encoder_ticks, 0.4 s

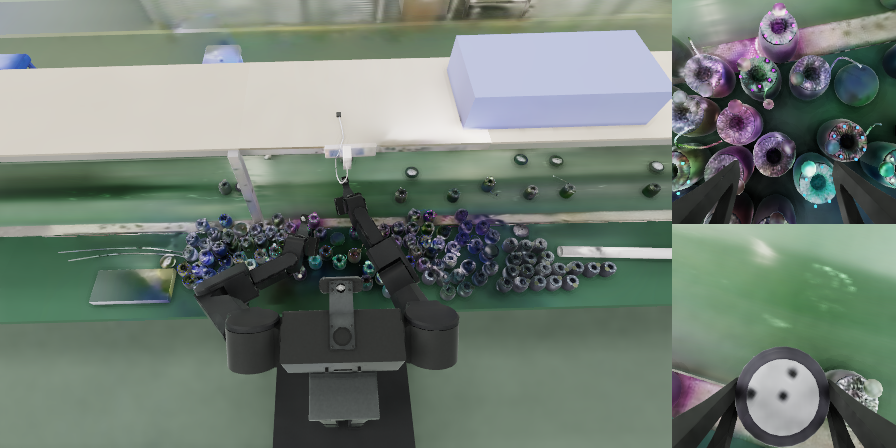R joints -42 -2 30 -53 -18 -10 55, 628 -37 80, 57 15 -81, 25 -97 -1, 59. L joints 37 -31 -66 108 40 53 -67, 434 120 113, 49 -11 -87, -21 -98 1, 67. Camera -195 6 1341, 50 0 -87, -3 -100 -2
1574,2022,2388,1444,1844,1933,2675,59,2464,1694,1299,3275,2506,2647,1281,67

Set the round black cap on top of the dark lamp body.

1612,2070,2394,1371,1832,1918,2691,47,2464,1694,1299,3275,2506,2647,1281,68
